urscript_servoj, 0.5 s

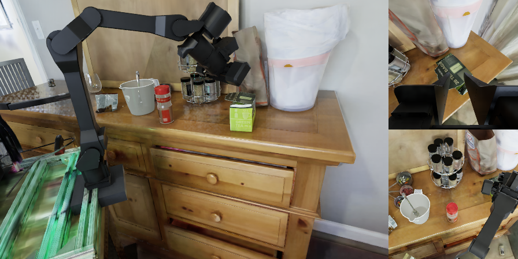R joints -3 93 81 -33 -13 -12, 451 11 151, 70 18 -70, 24 -97 -1, 28. Camera 134 -593 347, 25 85 -46, 94 -32 -9
servoj([-0.0587, 1.6171, 1.4057, -0.5834, -0.2185, -0.2029])
rq_move(173)

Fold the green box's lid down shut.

servoj([-0.0587, 1.6156, 1.4094, -0.5813, -0.2185, -0.2029])
rq_move(172)
